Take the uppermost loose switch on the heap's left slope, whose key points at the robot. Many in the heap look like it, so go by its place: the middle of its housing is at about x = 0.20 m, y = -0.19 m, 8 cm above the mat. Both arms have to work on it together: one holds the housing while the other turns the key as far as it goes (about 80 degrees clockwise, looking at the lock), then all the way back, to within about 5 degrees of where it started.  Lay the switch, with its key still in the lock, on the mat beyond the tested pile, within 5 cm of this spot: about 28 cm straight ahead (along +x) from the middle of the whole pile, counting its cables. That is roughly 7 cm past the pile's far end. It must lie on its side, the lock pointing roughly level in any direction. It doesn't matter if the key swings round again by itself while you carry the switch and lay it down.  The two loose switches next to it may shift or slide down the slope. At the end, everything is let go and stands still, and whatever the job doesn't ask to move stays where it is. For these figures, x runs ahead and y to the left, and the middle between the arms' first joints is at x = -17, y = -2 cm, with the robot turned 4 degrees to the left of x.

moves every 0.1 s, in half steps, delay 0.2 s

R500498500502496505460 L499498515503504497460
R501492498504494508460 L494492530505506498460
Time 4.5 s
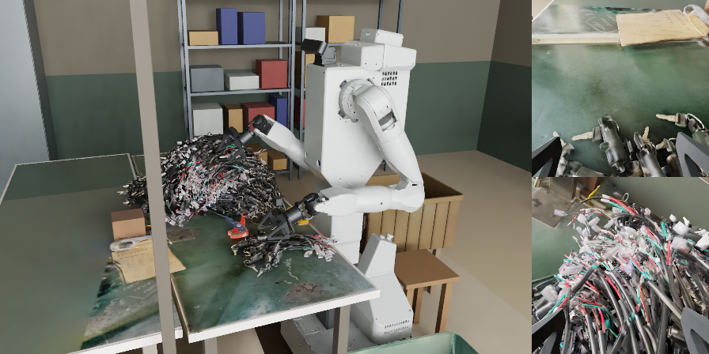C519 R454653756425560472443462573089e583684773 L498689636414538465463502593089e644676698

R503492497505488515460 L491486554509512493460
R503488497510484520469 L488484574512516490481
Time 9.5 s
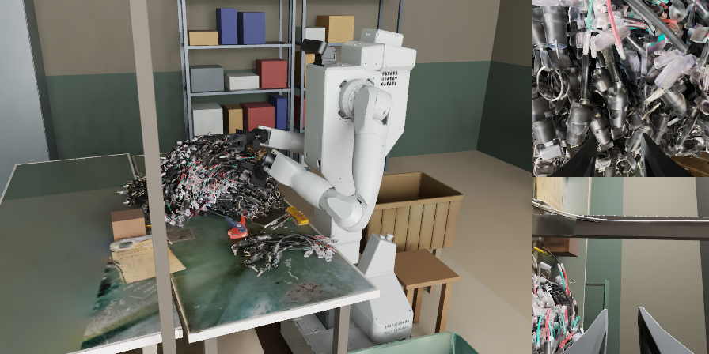C519 R457640752435502424499400498023e588672836 L487682742464571561526445580035e579670633

L482538527
L482534526e462486495
L487520529e456480486
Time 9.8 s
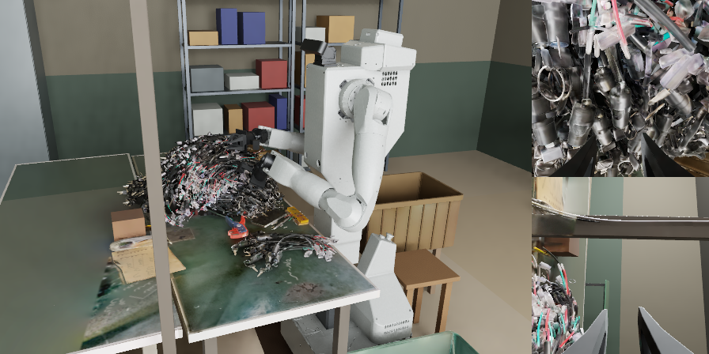C519 R457640752435502424499400498023e588672836 L486685742465572560525445580035e578670634

L482510521
L470514506499498504500
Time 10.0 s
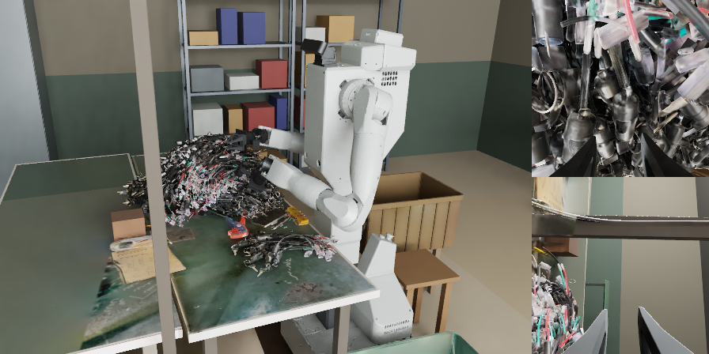C519 R457640752435502424499400498023e588672836 L486689747467572561525444579035e575670634

L485518514e475492499
L496514524e473488497
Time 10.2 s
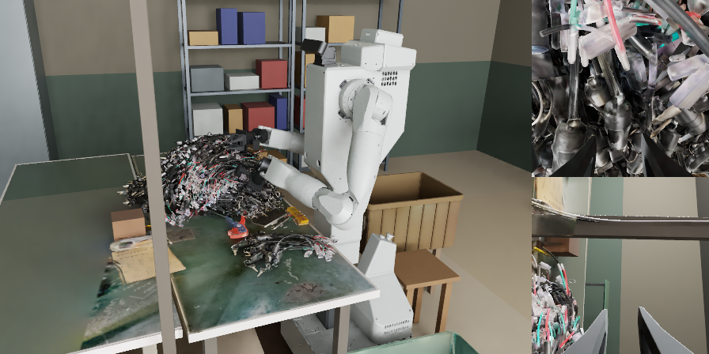C519 R457640752435502424499400498023e588672836 L483690747466572561526445580035e572668633

L496510511
L484498503
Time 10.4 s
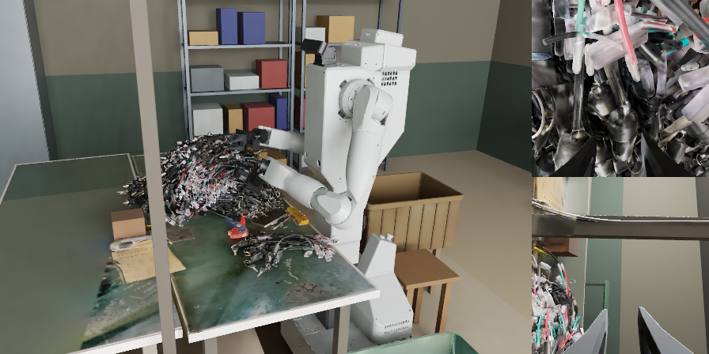C519 R457640752435502424499400498023e588672836 L483693749466572561526445579035e570668633

L490502509
L492508512e483494500
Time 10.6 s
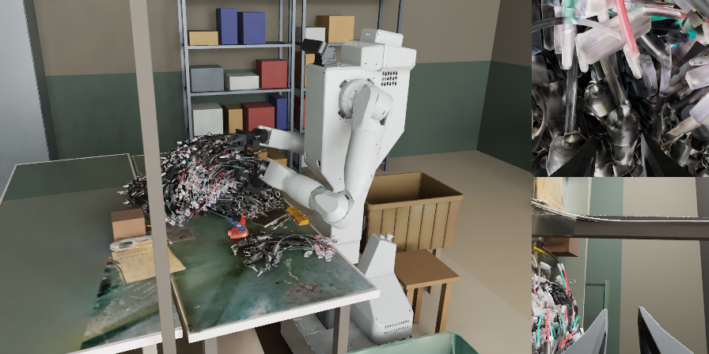C519 R457640752435502424499400498023e588672836 L482694750466572561526445579035e568667633

L492508512e479492499
L493506508
